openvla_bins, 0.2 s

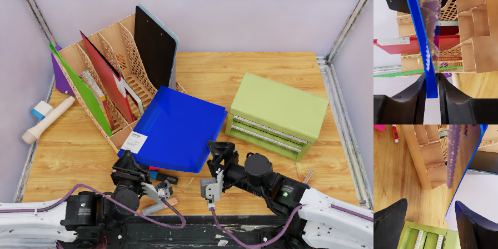R 65 88 862, -81 -27 52, -6 -84 -53, 65. L -158 89 842, 28 -71 65, 5 69 73, 15. Camera 972, -1 -51 -86

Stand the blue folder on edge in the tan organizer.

124 126 131 127 129 129 185 128 128 128 128 128 128 0
